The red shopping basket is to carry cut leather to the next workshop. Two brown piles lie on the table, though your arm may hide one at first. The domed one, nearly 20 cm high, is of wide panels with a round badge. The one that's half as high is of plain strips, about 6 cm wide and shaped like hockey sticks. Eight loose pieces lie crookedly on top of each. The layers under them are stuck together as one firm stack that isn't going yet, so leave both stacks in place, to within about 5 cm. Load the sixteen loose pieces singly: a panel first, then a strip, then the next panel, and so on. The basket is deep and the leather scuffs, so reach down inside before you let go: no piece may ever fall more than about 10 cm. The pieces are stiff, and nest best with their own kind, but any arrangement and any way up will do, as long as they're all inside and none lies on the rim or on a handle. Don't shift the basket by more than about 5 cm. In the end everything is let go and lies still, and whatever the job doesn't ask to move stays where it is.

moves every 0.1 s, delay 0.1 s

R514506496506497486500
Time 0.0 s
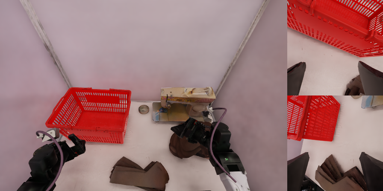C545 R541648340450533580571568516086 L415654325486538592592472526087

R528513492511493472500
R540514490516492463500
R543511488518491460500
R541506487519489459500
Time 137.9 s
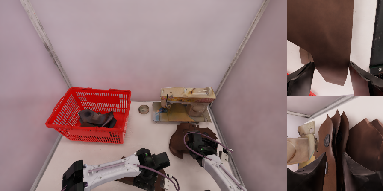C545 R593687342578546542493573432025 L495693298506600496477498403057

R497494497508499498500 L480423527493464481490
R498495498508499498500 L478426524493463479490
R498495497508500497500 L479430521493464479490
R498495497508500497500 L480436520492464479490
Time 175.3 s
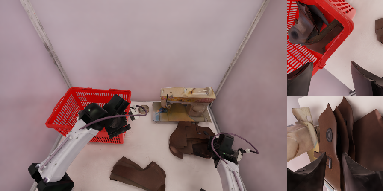C545 R601691347542566562480573435025 L463647340509587549541542419067

L542551432474538502507
L542557438475538501500
L545560443476538499500
L546565447477537497500
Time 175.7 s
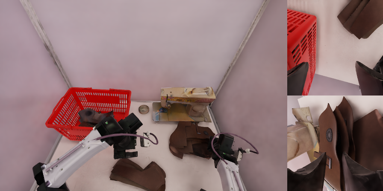C545 R601691347542566562480573435025 L476666320514597518500518402078

L547569449478537496500
L539572457480530498500
L531572463483523500500
L518557472487514500500
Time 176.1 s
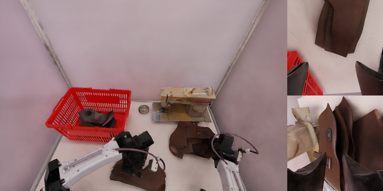C545 R601691347542566562480573435025 L486687308514599496470500404078

L508542478490508499500
L505522484493504498500
L503511487494503498500
L502505488494502499500
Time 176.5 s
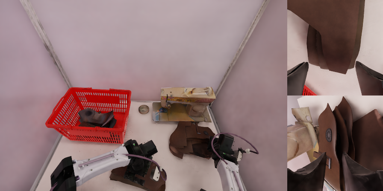C545 R601691347542566562480573435025 L488697305513599492466497406078

L500504486493502500500
L498504486493502500500
L498504486493502500500
L497504487494502501500
